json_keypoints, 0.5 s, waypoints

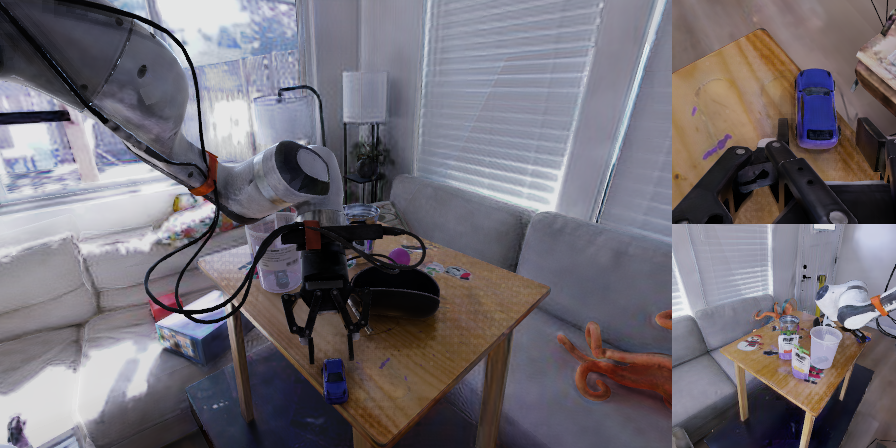R 399 -168 25, -44 -55 -71, -78 63 0, 54. Camera 133 -456 400, 64 66 -39, 71 -71 -2
{"arm": {"points": [452.1, -101.2, 109.4, 427.7, -190.7, 24.9, 370.4, -144.7, 24.7]}}

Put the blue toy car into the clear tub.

{"arm": {"points": [449.7, -108.1, 103.3, 424.7, -197.7, 18.9, 367.7, -150.9, 18.4]}}
